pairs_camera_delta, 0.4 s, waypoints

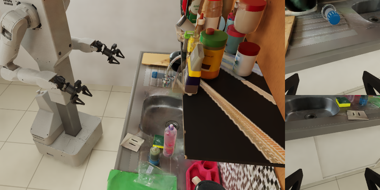R -360 28 1547, 86 51 -1, -36 60 -71, 89. L -173 -279 1903, 86 51 1, -37 63 -68, 89. Base. Head 0 52. Camera 1144, 0 -76 -65

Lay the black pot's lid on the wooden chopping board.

R: position x=+0 y=-29 z=-25 rotation rx=+0.0 ry=+0.1 rz=-0.1 | L: position x=+0 y=-29 z=-25 grip=+1
